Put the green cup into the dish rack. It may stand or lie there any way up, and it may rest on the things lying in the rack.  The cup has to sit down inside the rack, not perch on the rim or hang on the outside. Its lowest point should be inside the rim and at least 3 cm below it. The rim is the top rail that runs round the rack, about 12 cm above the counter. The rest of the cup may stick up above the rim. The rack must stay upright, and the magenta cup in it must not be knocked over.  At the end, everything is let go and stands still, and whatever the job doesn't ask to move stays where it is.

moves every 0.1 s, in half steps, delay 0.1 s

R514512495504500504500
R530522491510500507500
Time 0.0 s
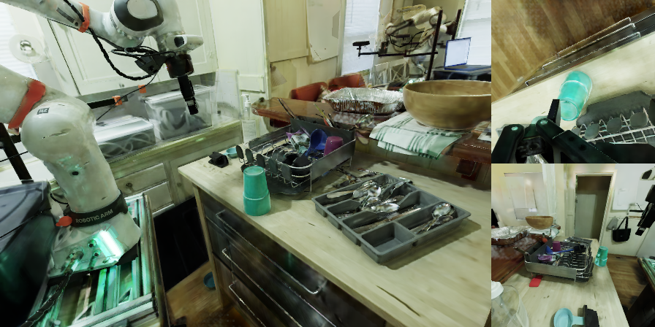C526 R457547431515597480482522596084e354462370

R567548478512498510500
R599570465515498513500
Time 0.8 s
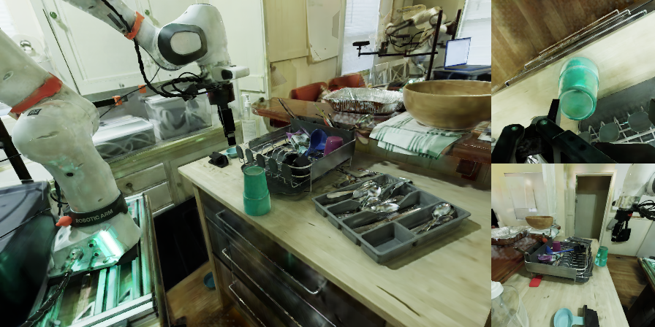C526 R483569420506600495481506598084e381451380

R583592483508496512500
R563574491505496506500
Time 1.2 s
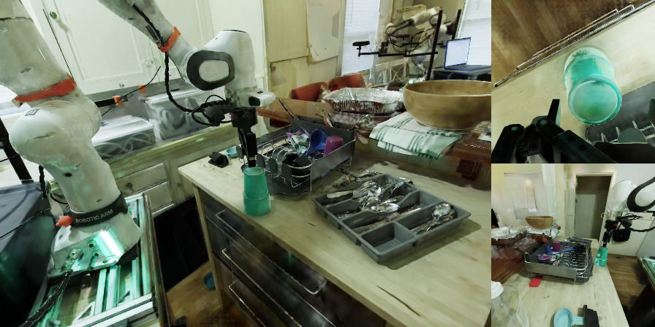C526 R494583417500600499481501598084e402450385

R515500502
R513492499
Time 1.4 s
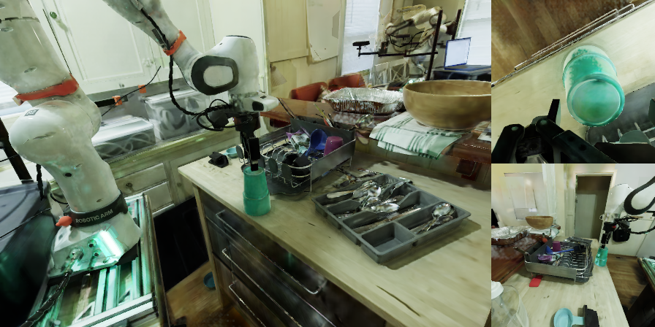C526 R495585417499600499480501598084e405450386

R510494499
R506496497
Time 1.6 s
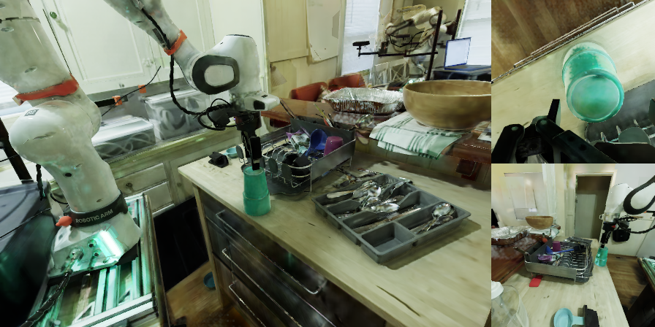C526 R496585418500600499479501598084e405450386

hold
hold
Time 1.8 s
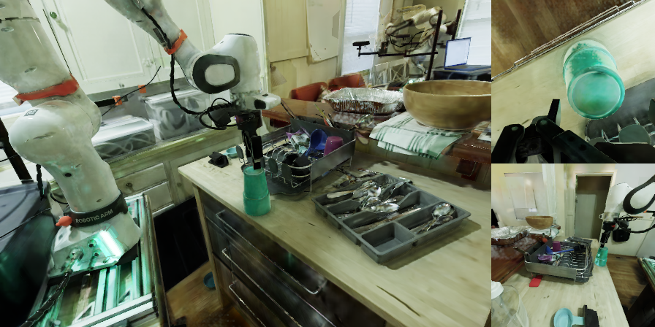C526 R497584417500600500479500598084e405450386

hold
hold
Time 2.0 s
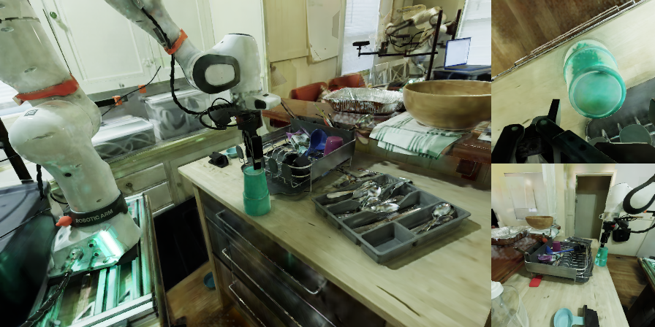C526 R497584417500600500479500598084e406450386

hold
R499512499
R499522496
R499542493
R497560491
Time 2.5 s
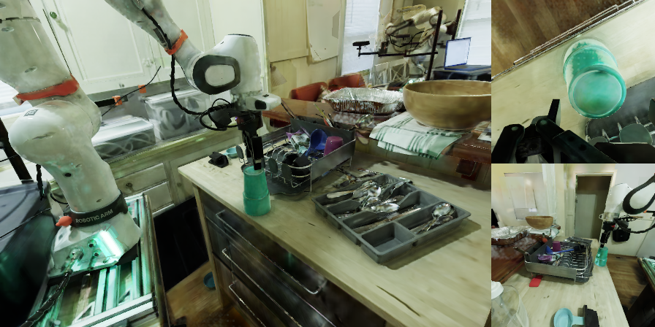C526 R497585417501600500479500598084e406450386

R496568493
R496566496
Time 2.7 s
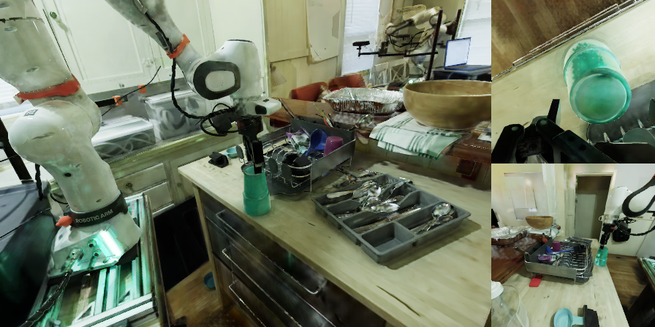C526 R497589417501600500480500598084e409450386

R497554497
R499542496
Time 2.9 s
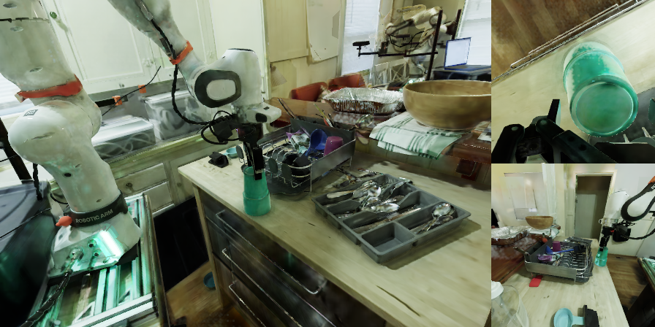C526 R497593417500600501480499598084e412451387

R499528496499498501460
R499516496497498500460
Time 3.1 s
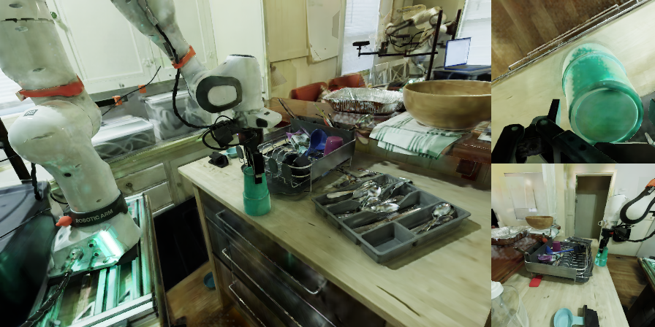C526 R497596417500600501480499598083e415452388

R499508496497498500460
R499504496497498500460
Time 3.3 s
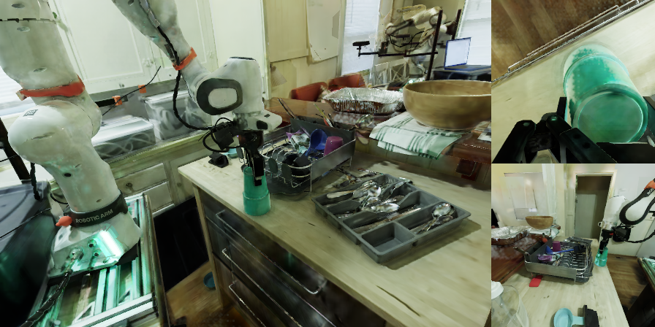C526 R497597417500600501480499598070e416452388

R497500497497498500460
R497500497497498500460
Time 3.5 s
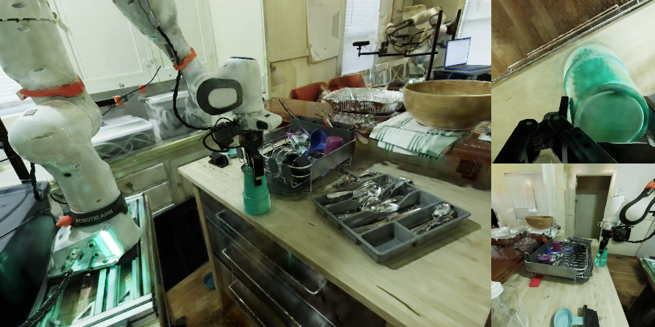C526 R497597417500600501480499598069e416452388

R497500497497498500460
R497500497
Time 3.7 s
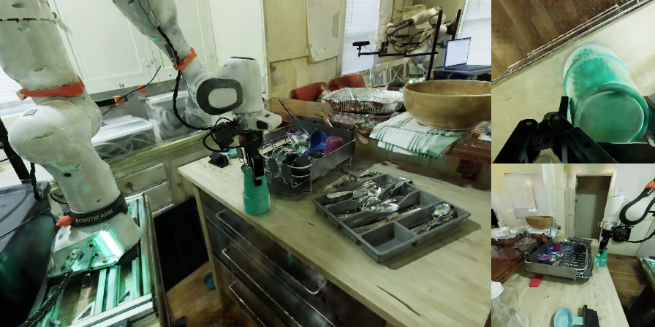C526 R497597417500600501480499598069e416452388

R497500497
R497500497
R497500497
R496484496
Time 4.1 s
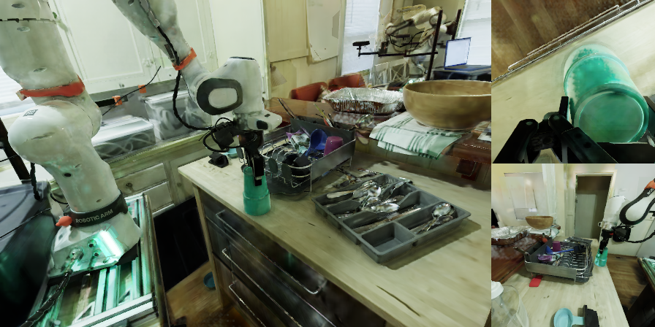C526 R497597417500600501479499598069e416452388

R493468496
R489426494
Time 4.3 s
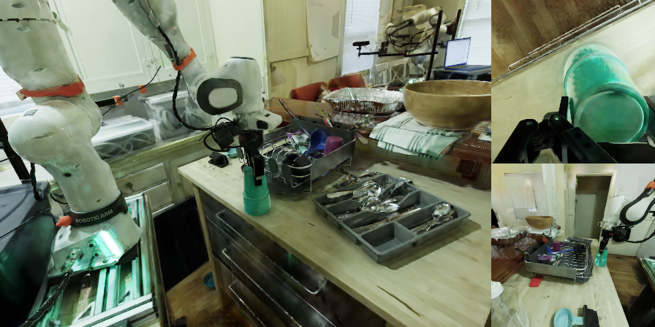C526 R497597416500600500479500598069e415452388

R486388491
R486348497
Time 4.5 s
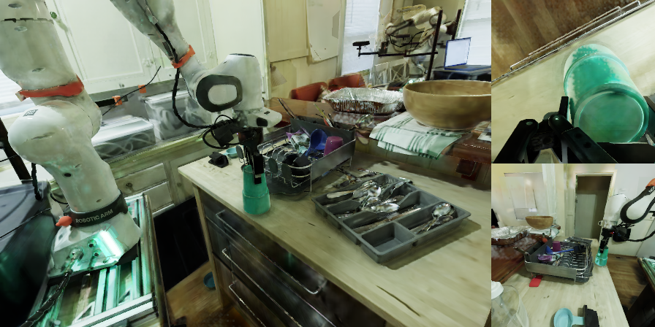C526 R496594416500600500479500598069e413451387

R484324504
R487316521
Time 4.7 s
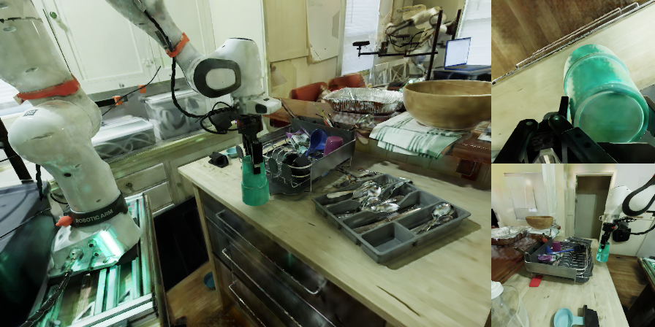C526 R496584415500600499479501598069e405450385

R487318539
R497336571
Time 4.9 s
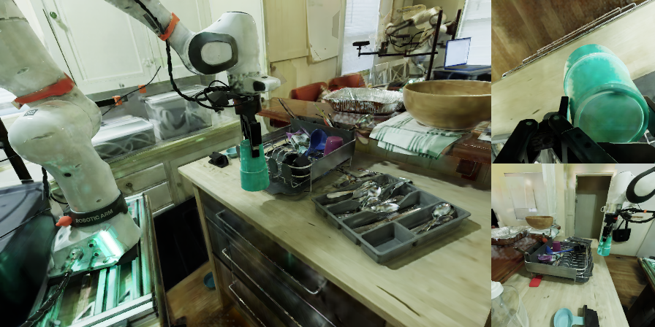C526 R497570415501600498479502598069e396449383

R506352598506502503490
R523392631506504503490
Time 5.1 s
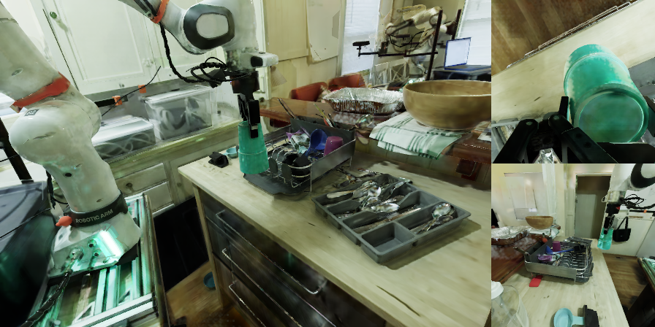C526 R497557419502600498478503597069e390450382

R537426654505504506490
R546476670504504507490
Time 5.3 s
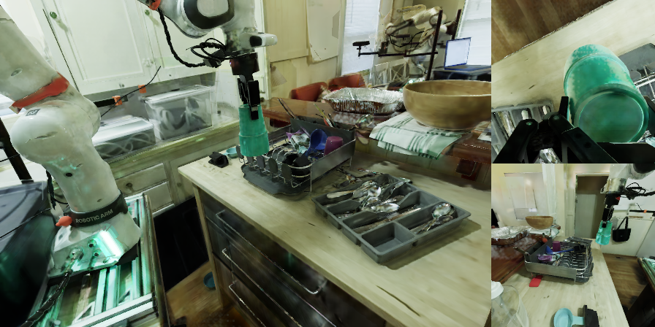C526 R499548427504600498478503597069e390450382

R554514676504504510490
R559550675504504510490
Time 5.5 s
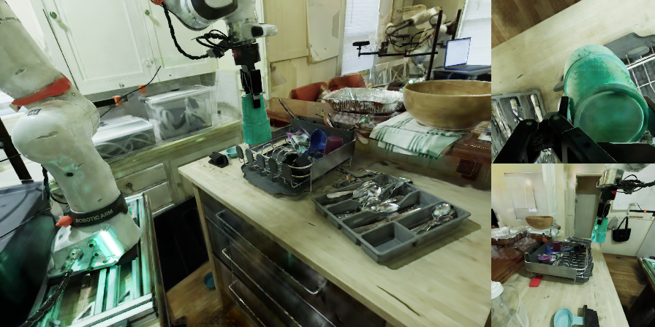C526 R501544438505600499477503597069e395449385

R563570668502504511490
R562576649501504507490
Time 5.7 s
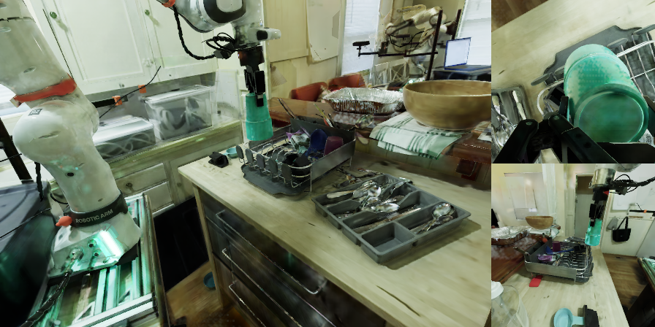C526 R504547449503600499477501597069e404450389

R557578635501504504490
R544564606503504503490
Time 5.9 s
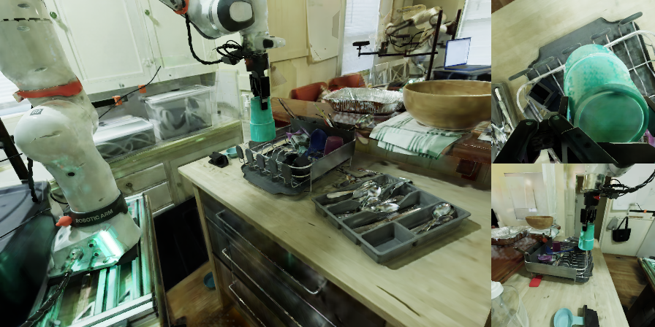C526 R508553459501600499477501597069e413452393

R534550583
R522528556
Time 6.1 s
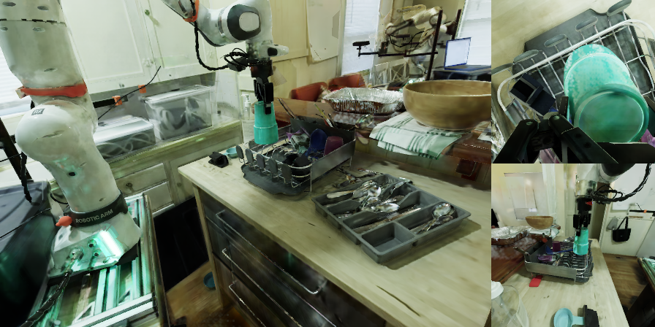C526 R511558466500600499478501597069e420454396

R516512537
R509502527
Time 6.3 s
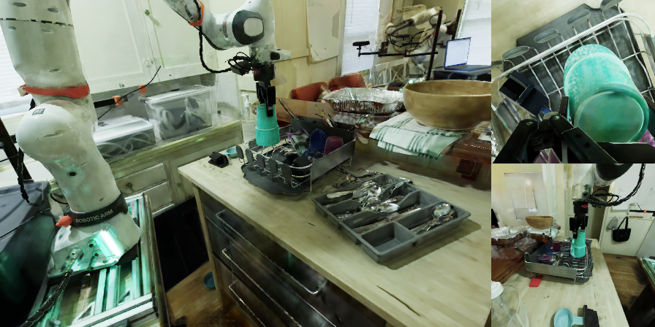C526 R512561469500600499478500597069e423456398

R505498523
R502500520
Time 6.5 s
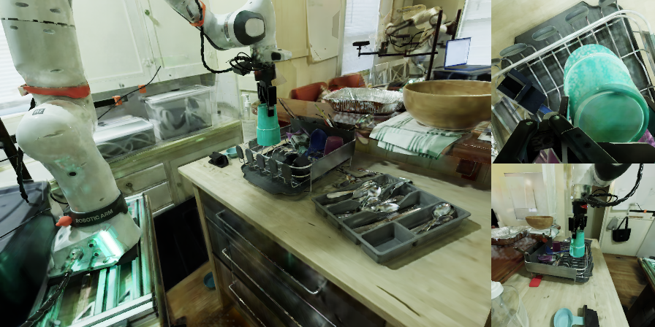C526 R513561469500600500478500597069e424456398

R501502518
R498504515
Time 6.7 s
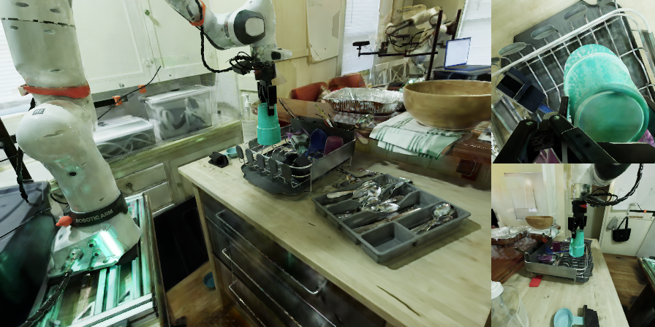C526 R513560470500600500478500598069e424456398

R500504511
R500504506
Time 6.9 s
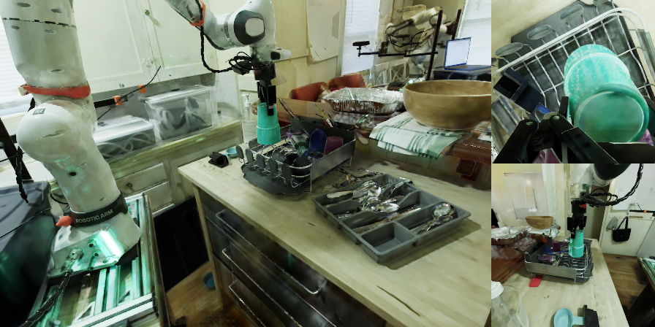C526 R513560471500600500479500598069e425456398

hold
hold
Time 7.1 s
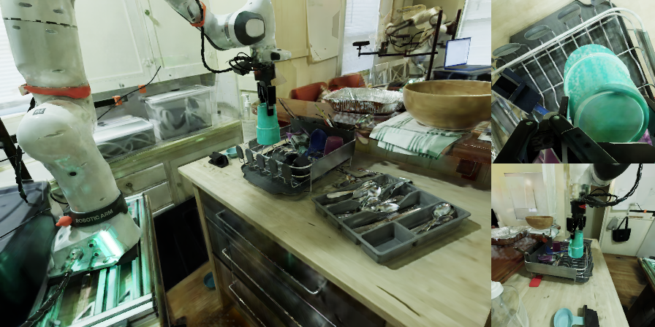C526 R513561472500600500479500598069e425457399

hold
hold
